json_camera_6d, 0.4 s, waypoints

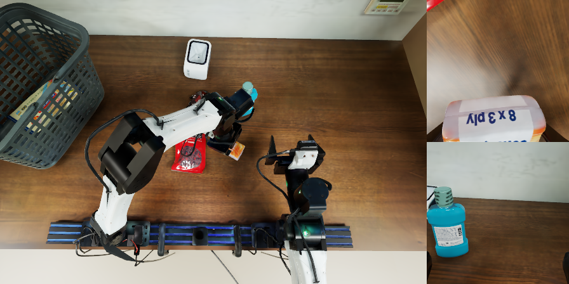R 212 -7 716, 0 -90 45, 100 -1 -2, 96. L 49 14 849, 18 41 89, 49 -83 28, 50. Camera 843, 1 -37 -93
{"right": {"position": [0.212, -0.007, 0.716], "rotation": [-0.024, -0.445, -0.895, 1.000, -0.013, -0.020], "gripper": 0.096}, "left": {"position": [0.049, 0.014, 0.849], "rotation": [-0.854, -0.386, 0.350, 0.488, -0.826, 0.280], "gripper": 0.050}}

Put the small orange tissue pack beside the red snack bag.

{"right": {"position": [0.212, -0.007, 0.716], "rotation": [-0.022, -0.444, -0.896, 1.000, -0.012, -0.019], "gripper": 0.096}, "left": {"position": [0.040, 0.029, 0.870], "rotation": [-0.871, -0.371, 0.322, 0.473, -0.810, 0.346], "gripper": 0.009}}
